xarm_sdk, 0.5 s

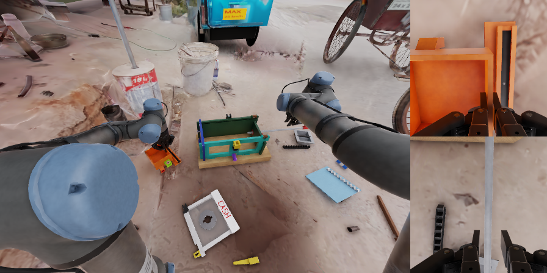R 754 -441 148, 17 3 -98, 97 17 17, 26. L 568 275 87, -3 4 -100, 70 -71 -5, 7. Camera 94 4 750, 66 6 -75, 6 -100 -3
right.set_servo_cartesian([753.6, -441.0, 148.4, 170.0, 0.3, 100.2])
right.set_gripper_position(248)
left.set_servo_cartesian([568.0, 275.2, 87.0, -177.0, -0.2, 44.9])
left.set_gripper_position(64)

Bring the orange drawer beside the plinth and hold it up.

right.set_gripper_position(250)
left.set_servo_cartesian([567.8, 275.2, 82.9, -177.0, -0.2, 44.8])
left.set_gripper_position(0)
